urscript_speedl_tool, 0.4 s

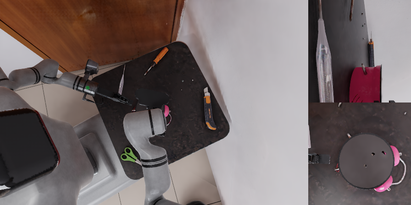R -16 797 37, 0 100 0, 97 0 -26, 66. L -104 854 156, 92 24 -32, 23 -97 -8, 17. Camera 922, -1 98 18, 100 1 0

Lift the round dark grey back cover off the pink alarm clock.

speedl(in_tool([0.000, 0.000, 0.000, 0.00, 0.00, 0.00]), a=5) # right
rq_move(0) # right
speedl(in_tool([0.004, -0.001, 0.026, -0.01, 0.00, 0.00]), a=5) # left
rq_move(191) # left
